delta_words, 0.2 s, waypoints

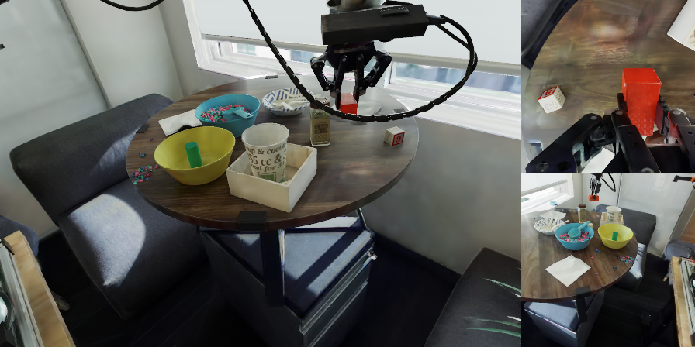R 139 245 539, 2 99 11, -100 1 7, 29. Camera 383, -7 59 80, 99 11 0

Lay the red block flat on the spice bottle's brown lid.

R left 20 up 25 away 28 cw 24 tipleft 1 close 29
